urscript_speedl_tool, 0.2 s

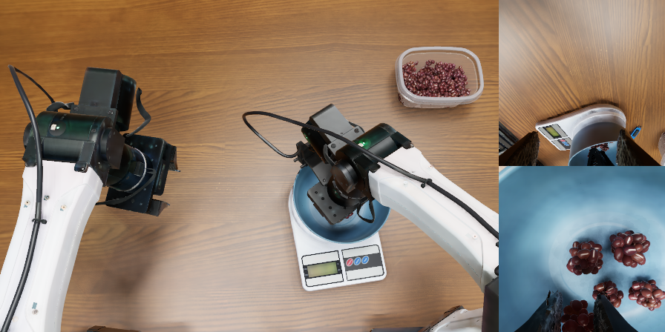R 135 815 212, -4 100 1, 80 3 60, 17. L -133 703 212, 29 95 9, 21 -15 97, 48. Camera 912, -1 95 33, 100 1 0

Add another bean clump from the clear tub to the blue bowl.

speedl(in_tool([0.007, 0.011, -0.029, -0.01, 0.02, 0.01]), a=5) # right
rq_move(165) # right
speedl(in_tool([0.000, 0.000, 0.000, 0.00, 0.00, 0.00]), a=5) # left
rq_move(117) # left
